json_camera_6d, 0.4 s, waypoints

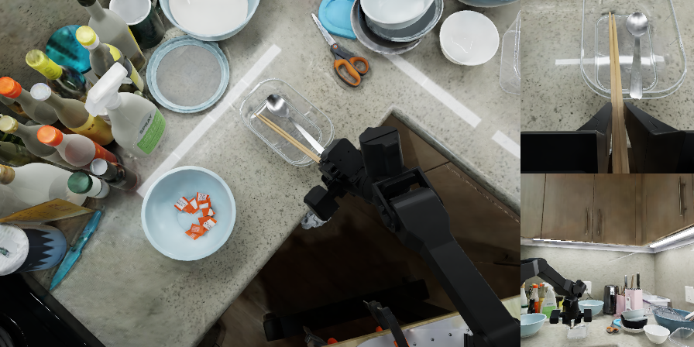R 128 -18 761, -44 -27 85, 68 -72 12, 8. Camera 835, 0 -17 -99
{"arm": {"position": [0.128, -0.018, 0.761], "rotation": [-0.582, -0.635, -0.508, 0.681, -0.722, 0.123], "gripper": 0.008}}

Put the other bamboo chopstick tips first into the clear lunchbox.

{"arm": {"position": [0.126, -0.018, 0.764], "rotation": [-0.591, -0.646, -0.483, 0.687, -0.717, 0.117], "gripper": 0.000}}
